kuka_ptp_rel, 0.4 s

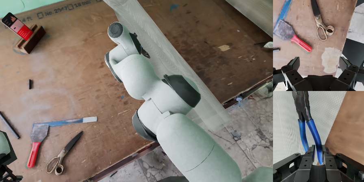R joints 27 77 -37 -56 14 149 127, 868 -258 33, 46 -32 -83, -23 86 -46, 14. L joints 8 -34 -8 -167 -6 133 30, 316 311 197, -1 0 -100, -94 -35 1, 85. Camera 167 -65 812, 43 -15 -89, -30 -95 1

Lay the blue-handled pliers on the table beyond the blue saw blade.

R: PTP_REL {A1 2.62, A2 -3.54, A3 -0.48, A4 -5.53, A5 -0.11, A6 1.24, A7 -0.26}
R: GRIP(0.1)
L: GRIP(84.6)
